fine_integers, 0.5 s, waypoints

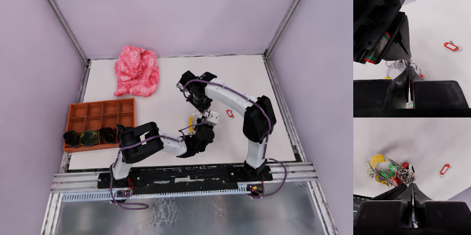R 292 -106 112, 20 -8 -98, 64 -74 20, 3. L 262 -107 100, 94 -31 -15, -33 -93 -16, 2. Camera -177 47 947, 47 -2 -89, -5 -100 0
29246,-10563,11215,27875,10509,2431,303,26168,-10684,10032,22389,-5570,19804,176

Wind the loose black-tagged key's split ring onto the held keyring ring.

28318,-11166,11508,27742,10444,1658,0,26172,-10726,10113,22389,-5525,19828,0
